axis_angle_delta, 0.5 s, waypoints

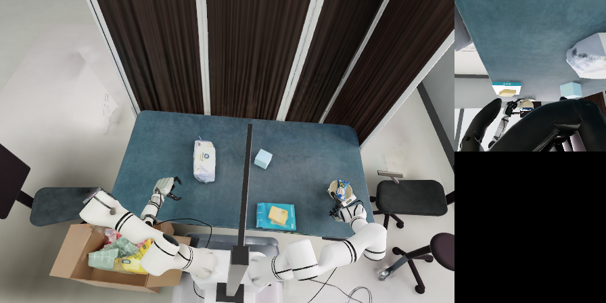R 409 -517 61, 99 -4 -12, -12 -55 -83, 101, tips -37 70 136, -50 155 140, -42 81 86, -56 78 70, -70 82 52. L 345 268 150, 15 -76 -63, 99 17 3, 68, tips 16 81 130, 35 138 146, 30 83 81, 46 89 70, 65 85 63. Camera -173 17 1376, 53 3 -85, 8 -100 2

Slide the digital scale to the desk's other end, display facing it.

right position: 1.4 -4.2 -0.4; rotation: -1.00 -0.04 -0.05 5.1; gripper: 10.0; thumb: 0.0 0.0 0.0
left gripper: 6.6; thumb: 0.0 0.0 0.0; index: 0.0 0.0 0.0
